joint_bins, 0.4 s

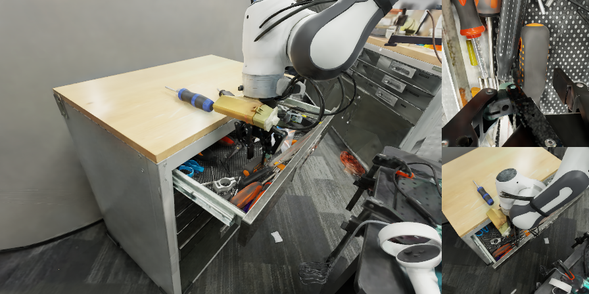R joints -10 27 30 -127 -17 142 124, 478 192 -88, -14 1 -99, 99 -4 -14, 37. Camera 293 609 253, 48 -66 -58, -77 -63 7

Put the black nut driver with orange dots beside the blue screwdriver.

130 133 125 130 125 131 130 111
